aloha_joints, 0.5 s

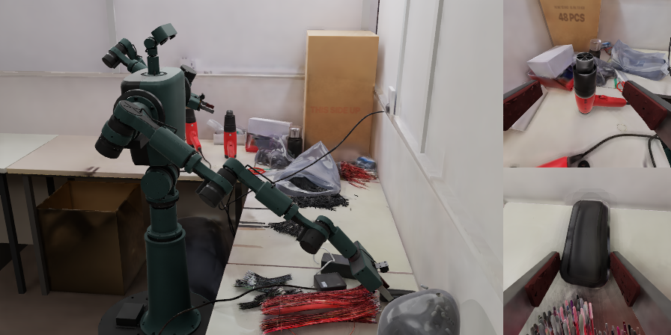R joints -33 78 141 1 -10 19 -45, 774 -443 20, 67 2 -74, 5 -100 2, 49. L joints 31 -77 40 -122 -26 -48 -37, 62 719 258, 90 15 -41, 17 -99 0, 85. Camera 519 -1713 847, -10 93 -34, 99 10 0
[0.546, -1.341, 0.705, -2.133, -0.458, -0.832, -0.649, 0.99, -0.582, 1.366, 2.458, 0.010, -0.170, 0.326, -0.794, 0.57]

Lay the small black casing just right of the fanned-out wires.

[0.546, -1.341, 0.705, -2.133, -0.458, -0.832, -0.649, 1.00, -0.582, 1.366, 2.445, 0.007, -0.161, 0.332, -0.794, 0.08]
